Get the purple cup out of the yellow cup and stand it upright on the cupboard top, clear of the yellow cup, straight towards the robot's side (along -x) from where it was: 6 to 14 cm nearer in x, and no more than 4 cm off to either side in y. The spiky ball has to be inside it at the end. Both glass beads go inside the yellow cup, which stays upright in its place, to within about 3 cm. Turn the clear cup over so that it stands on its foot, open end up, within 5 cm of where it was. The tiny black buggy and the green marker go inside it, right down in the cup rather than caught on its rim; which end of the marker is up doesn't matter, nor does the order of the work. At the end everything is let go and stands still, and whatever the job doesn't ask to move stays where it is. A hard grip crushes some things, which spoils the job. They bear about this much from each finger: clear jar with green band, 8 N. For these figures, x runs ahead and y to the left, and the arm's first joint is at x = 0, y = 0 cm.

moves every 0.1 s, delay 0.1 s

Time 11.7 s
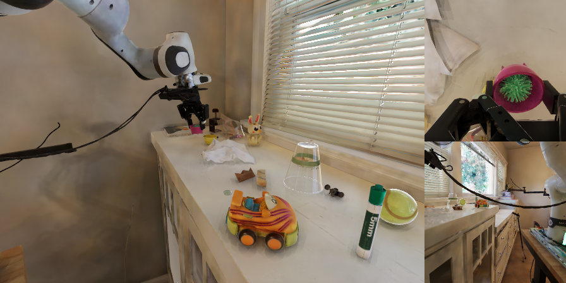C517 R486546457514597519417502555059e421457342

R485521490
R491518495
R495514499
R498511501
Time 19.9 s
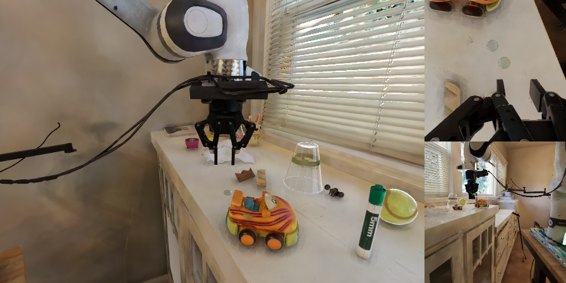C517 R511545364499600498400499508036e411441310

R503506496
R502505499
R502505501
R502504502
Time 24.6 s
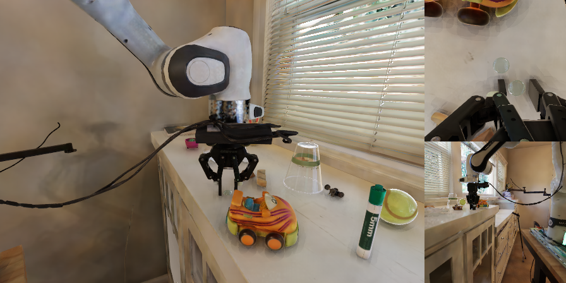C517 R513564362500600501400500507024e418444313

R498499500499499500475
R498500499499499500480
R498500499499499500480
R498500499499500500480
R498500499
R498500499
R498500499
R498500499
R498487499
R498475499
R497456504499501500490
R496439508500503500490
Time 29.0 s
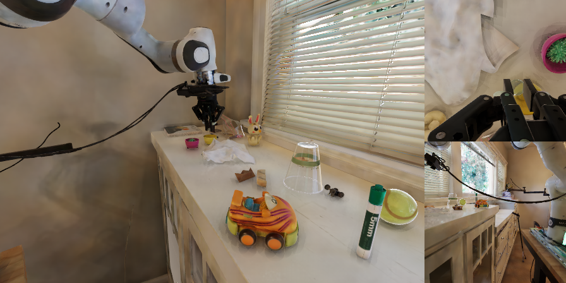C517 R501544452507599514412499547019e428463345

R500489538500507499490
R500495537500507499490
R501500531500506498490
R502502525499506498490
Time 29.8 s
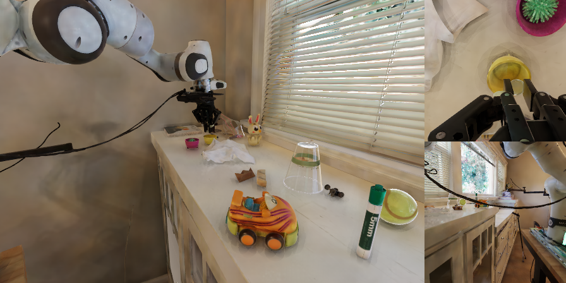C517 R499551469508598516416498553019e431476356

R503496497498502499490
R503493498499502498490
R503493498
R503493499499502498490
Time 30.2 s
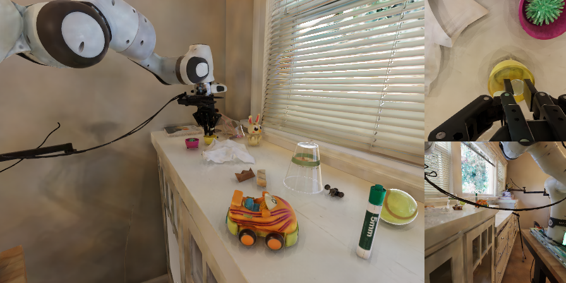C517 R499554469507599515416498554019e431478357

R503494499500502498490
R503493499500502498490
R503491499500502497490
R503488499500502497490
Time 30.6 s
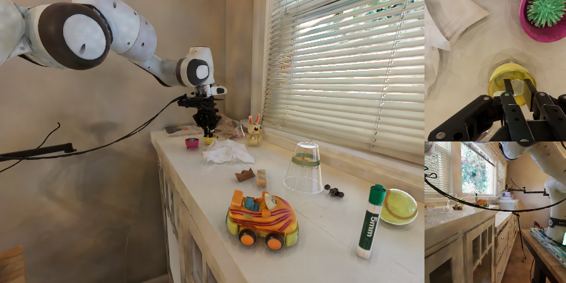C517 R499556469507599514416498554019e431478357

R503487499500502497490
R503486499500502497490
R503486499500502497490
R502487499
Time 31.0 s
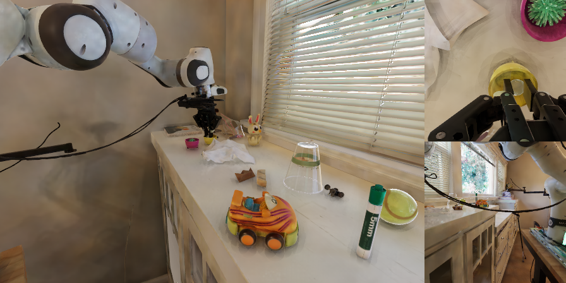C517 R500555469508599515416499555019e431478357

R500488498
R500492498
R499496497
R499500497
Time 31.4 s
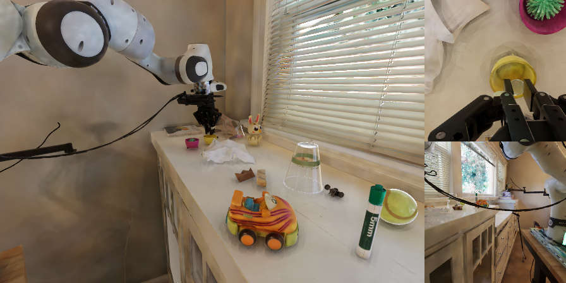C517 R501552469510598515417500555019e431477357

R498503496
R498503497
R498503497
R498502498
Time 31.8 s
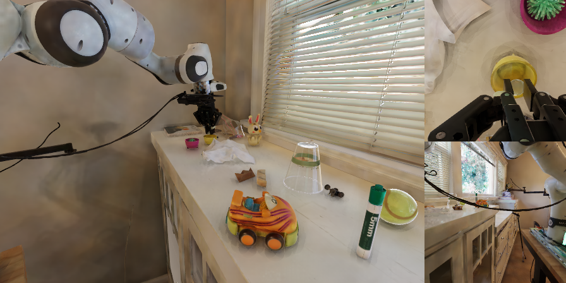C517 R501552469510598515417500556019e430477357

R498501498
R499500498
hold
R499498499
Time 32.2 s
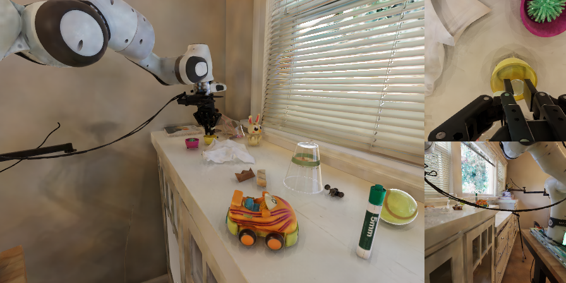C517 R500553469510598514417500556019e430477357

hold
hold
hold
hold
hold
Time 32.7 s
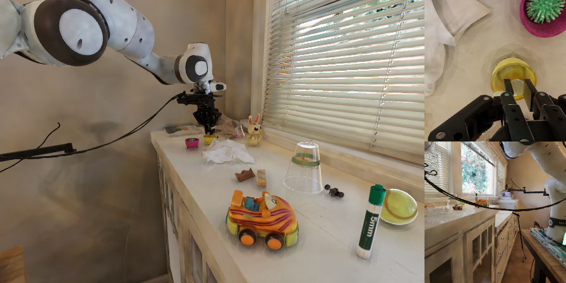C517 R500552469510599514417500556019e430477357

hold
R500501500500500500514
R500501500500500500509
R500500500500500500509
hold
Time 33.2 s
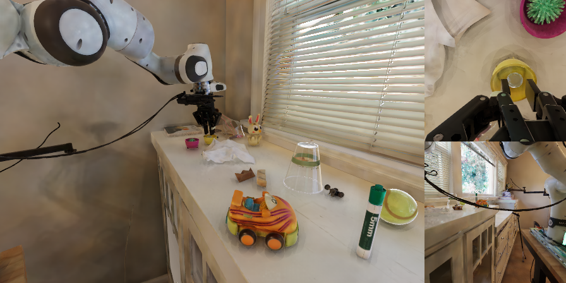C517 R500552468510599514417500555027e430477356

hold
hold
hold
hold
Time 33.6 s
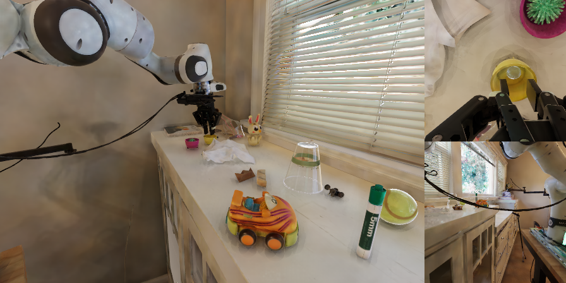C517 R500552468510599514417500555028e430476356

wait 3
R500486499
R499472498
R501457485499499501500
R503448473498498501500
R506459462498497502500
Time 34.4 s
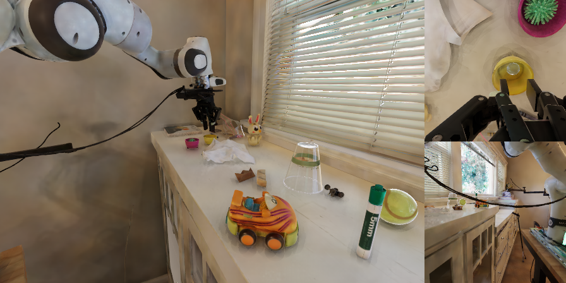C517 R500545466510599513417501556028e430474355

R507474455498496502500
R505490450498496503500
R500500462498496504500
R498503463499496504507
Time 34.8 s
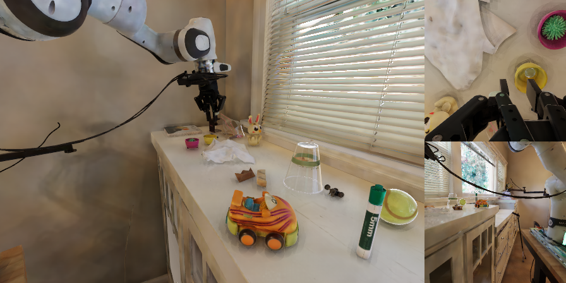C517 R504536452510599509416503555028e428465347

R497502463500496504507
R498501459501496504505
R498500468502497503500
R500499467503497503500
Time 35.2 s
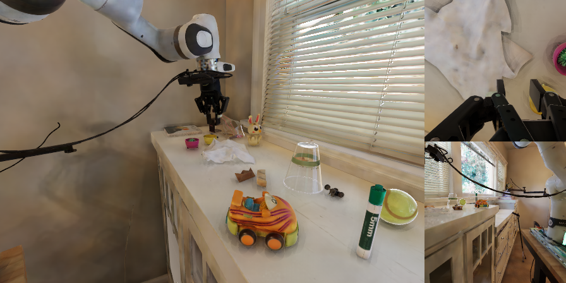C517 R505536439507600505415504553035e427459341

R500500467503497502500
R502500462503496502500
R502500472503497502500
R503500470503497502500
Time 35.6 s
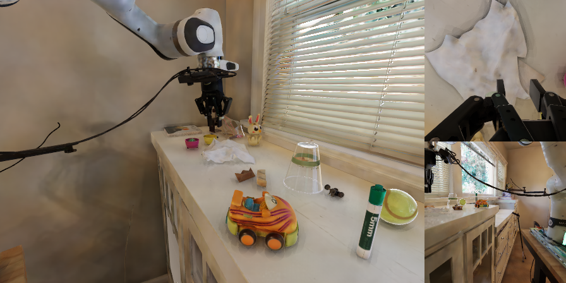C517 R506536427505600503414503551035e425454335

R504500468503497502500
R506500463503496502500
R505499472504497501500
R506499471504497501500
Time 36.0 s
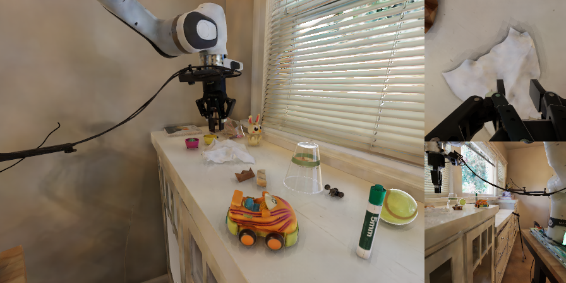C517 R508536415503600500413503550035e422451329

R505499470504497501500
R506499465504497501500
R506499474504497501500
R507498472504497501500
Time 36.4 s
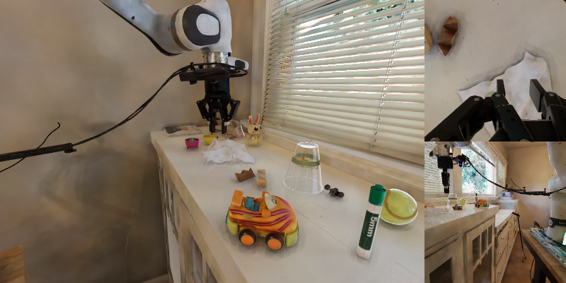C517 R509536405502600499412503548035e420448325

R507498470504497500500
R508499465503497501500
R507499474504497500500
R507498473504497500500
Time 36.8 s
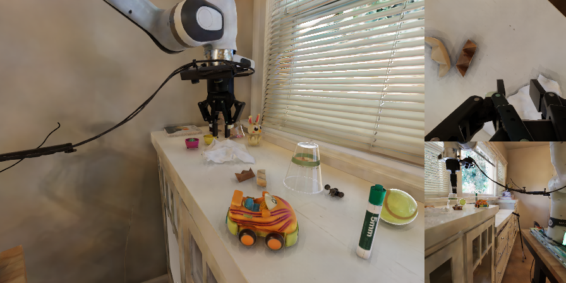C517 R511536393501600497412502547035e418446321

R507498471504497501500
R509498466504497501500
R508498475504498500500
R508499473504497500500
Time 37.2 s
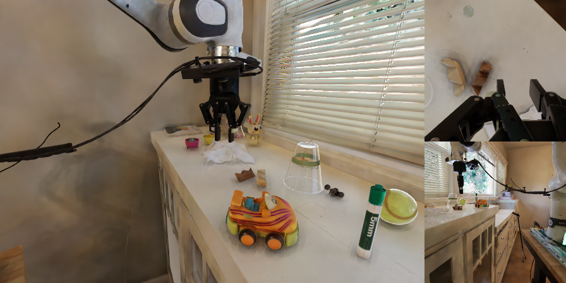C517 R512537380500600495411502545035e416444316

R508500471503497501500
R509501466503497501500
R509500474503497500500
R509504473503497500500
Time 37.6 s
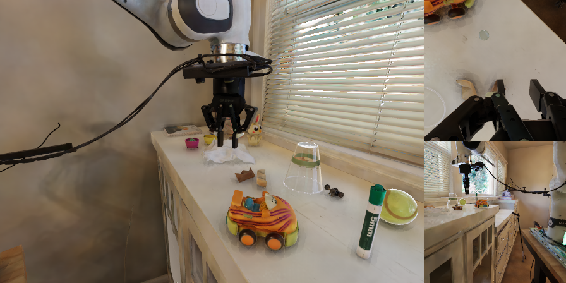C517 R514537370498600494410501544035e414443314

R509507475502497500500
R510510476502497500500
R511510478502497499500
R511506486502497498500
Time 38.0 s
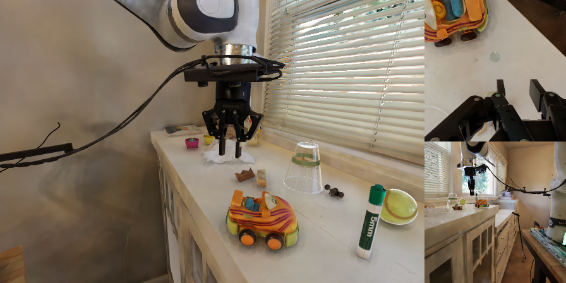C517 R514540359495600492410499543035e413442311

R511508492502497498500
R511508497502497497500
R511510500502497497500
R512510500502497497500
